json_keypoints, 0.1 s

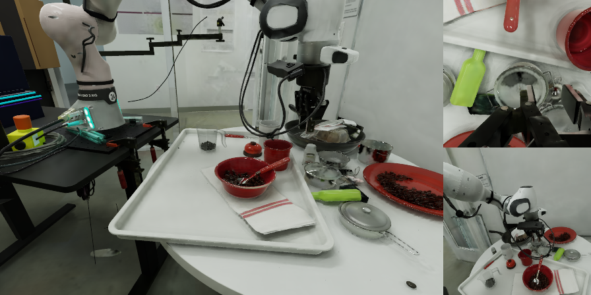R 721 -59 169, 5 4 -100, -38 93 2, 30. Camera 636 -673 362, -22 89 -41, 97 25 0
{"arm": {"points": [715.4, -63.4, 288.7, 730.2, -82.2, 168.5, 711.4, -35.9, 169.3]}}

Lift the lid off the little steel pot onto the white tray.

{"arm": {"points": [768.8, -64.6, 265.9, 787.3, -83.5, 146.2, 767.9, -37.1, 146.4]}}
